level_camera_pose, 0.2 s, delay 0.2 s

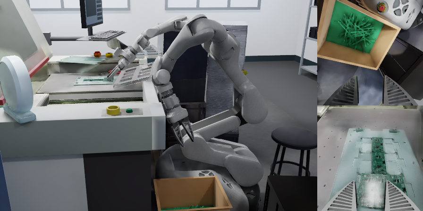R -340 572 2129, -69 72 -5, -11 -3 99, 57. L 139 695 1396, 39 89 -24, 83 -23 50, 50. Camera 599, 0 34 94, 100 0 0
R415643782431572495489497599057 L535674599539589476583477550050

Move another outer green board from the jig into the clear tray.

R415644782431573495489497599057 L535674599539589476584477550050
